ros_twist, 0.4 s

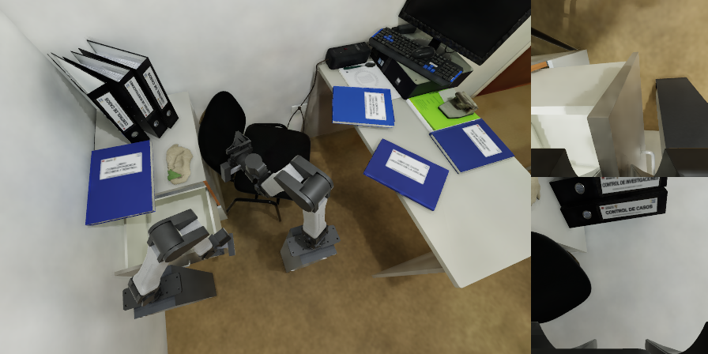R 442 -133 148, 93 36 -2, 7 -14 99, 53. L 131 144 -180, 21 4 -98, -97 13 -20, 27. Camera -92 -87 906, 41 -12 -91, -29 -96 0

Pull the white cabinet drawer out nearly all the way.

right_twist: {linear: {x: 0.000, y: 0.002, z: 0.001}, angular: {x: 0.01, y: 0.00, z: 0.00}}
right_gripper: {position: 0.054}
left_twist: {linear: {x: -0.046, y: -0.006, z: 0.000}, angular: {x: -0.01, y: 0.01, z: 0.01}}
left_gripper: {position: 0.026}
